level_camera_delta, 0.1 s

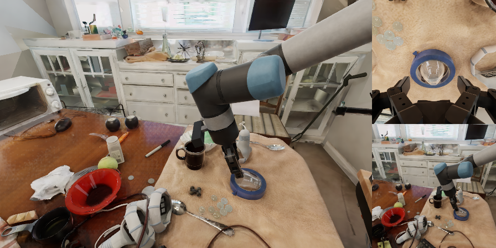R 151 362 363, 41 91 -5, 12 0 99, 77. Camera 451, 0 52 85, 100 1 0

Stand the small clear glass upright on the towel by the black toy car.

R508523496500494498499
